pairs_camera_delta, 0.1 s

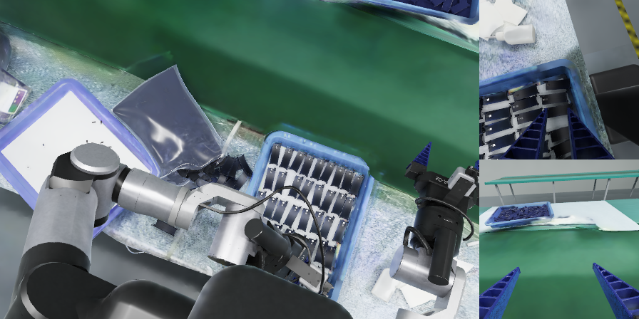R 453 -9 1050, 37 -81 45, 92 38 -8, 103. L 136 246 1055, 53 47 71, -56 82 -13, 29. Camera 1155, 0 -24 -97

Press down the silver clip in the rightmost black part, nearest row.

R: position x=+0 y=+0 z=+0 | L: position x=+3 y=+0 z=-3 rotation rx=-0.1 ry=+0.5 rz=+0.0 grip=+1
